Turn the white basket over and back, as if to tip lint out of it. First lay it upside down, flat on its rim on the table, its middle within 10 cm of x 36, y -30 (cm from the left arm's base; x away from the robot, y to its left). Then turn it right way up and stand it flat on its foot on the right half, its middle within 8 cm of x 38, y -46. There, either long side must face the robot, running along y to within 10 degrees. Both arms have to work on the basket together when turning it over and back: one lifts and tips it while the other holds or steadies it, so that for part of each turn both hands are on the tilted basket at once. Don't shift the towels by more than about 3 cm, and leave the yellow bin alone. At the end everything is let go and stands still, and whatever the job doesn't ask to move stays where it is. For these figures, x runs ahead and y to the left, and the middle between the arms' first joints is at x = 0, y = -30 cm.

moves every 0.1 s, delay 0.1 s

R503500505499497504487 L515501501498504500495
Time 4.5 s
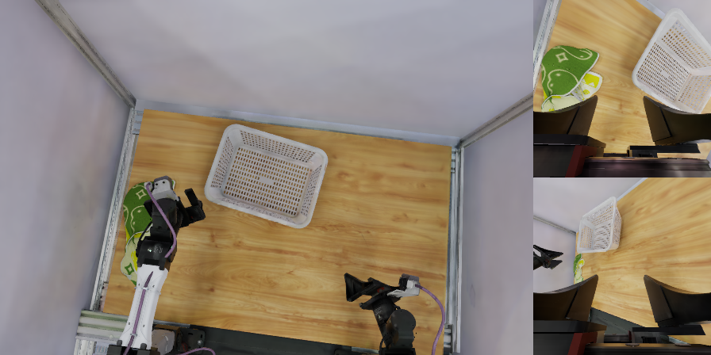C578 R560797244482546587580558486092 L434807295502573568595477522091

R507500511498494507487 L530501502496508501495
R507500512498493508490 L535501502495509501500
R503495515500489509486 L540497506496511500494
R498486516504485511486 L540491509497510500494
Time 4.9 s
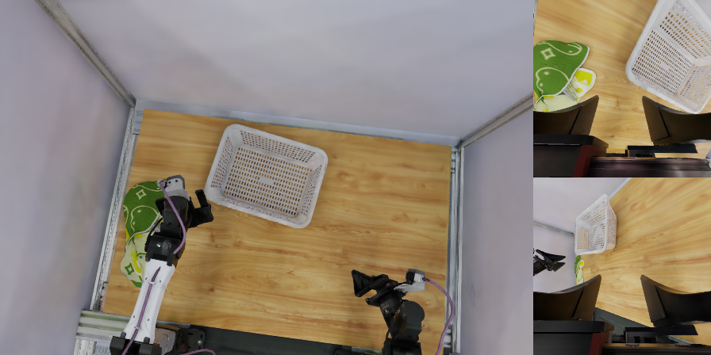C578 R564803247479553582576562480076 L444812294507578562597479515085

R497479515507486509490 L534489509498509500495
R500475518508486509486 L539492509497510500494
R499474519509484510487 L540495507496511500494
R499475517508486508491 L534495507497510500500
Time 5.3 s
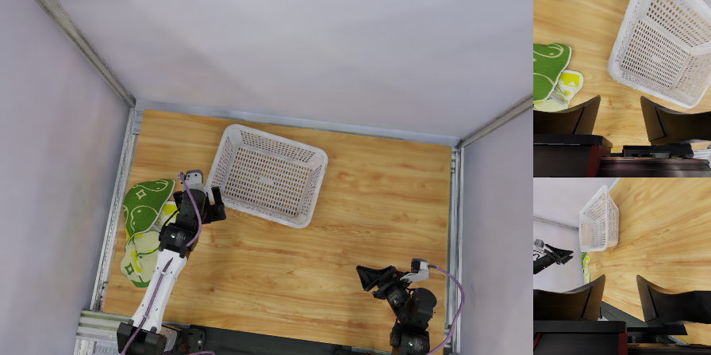C578 R566803251466551579569571485054 L455812296512581558598481507076

R503479518507486509486 L538496508497511500494
R501478517507485510486 L539496507496512500494
R501478515508486509490 L534494508497511500500
R503480516507487509486 L537497508496513500500
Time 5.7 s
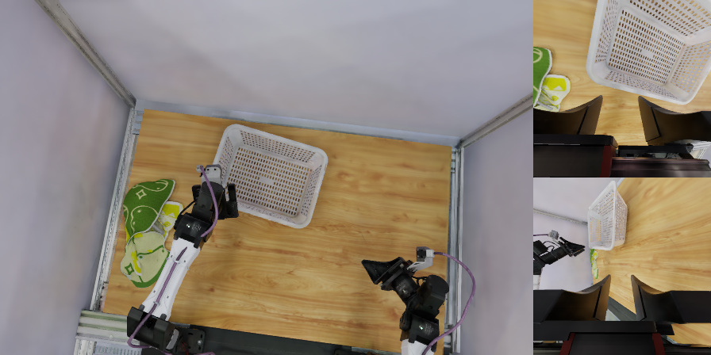C578 R569802256454547575562578489040 L466813299518584552598480498070

R502481515507485510487 L538500507495513500500
R502479514507487508490 L532498507496512500500
R503482514506487509486 L535501507496513500500
R501484510505487510486 L532502505496513501500
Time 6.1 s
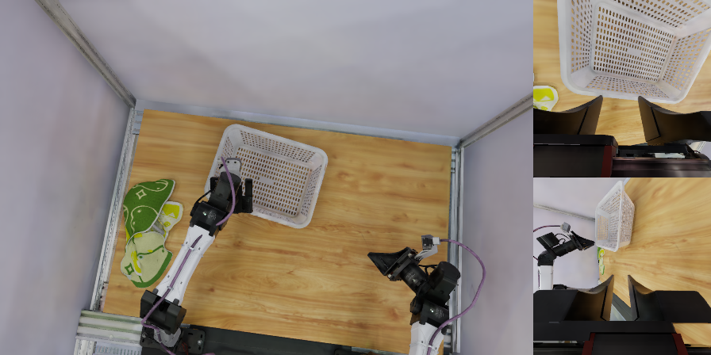C578 R571802261445542572556583494023 L476816301523587545597480489070

R502483510504488510490 L531500508497512500500
R501485506504490508500 L523498505498510500500
R499486503504491507487 L518499502497508500500
R498485502504491506487 L516497502498507500500
